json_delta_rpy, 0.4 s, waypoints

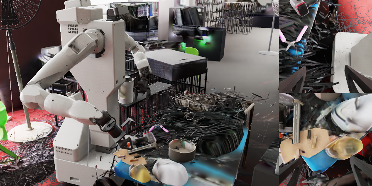R 391 -497 641, 42 42 -81, 71 -70 1, 89. L 259 76 656, 6 -67 -74, -99 -10 1, 69. Camera 889 -1653 1381, -33 88 -34, 94 35 0

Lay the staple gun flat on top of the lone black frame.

{"right": {"position": {"x": 0.5, "y": 0.2, "z": 2.3}, "rotation": {"roll": -0.1, "pitch": -0.5, "yaw": -0.2}}, "left": {"position": {"x": 69.5, "y": -153.8, "z": -15.7}, "rotation": {"roll": 12.5, "pitch": -0.1, "yaw": -22.5}, "grip": 0.78}}
